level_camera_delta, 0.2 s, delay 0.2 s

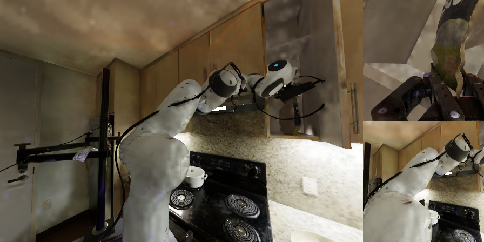R 736 -183 685, 77 30 57, -64 44 63, 28. Camera 685, 0 -4 100, 100 2 0

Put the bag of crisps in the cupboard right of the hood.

R498500496500500500501
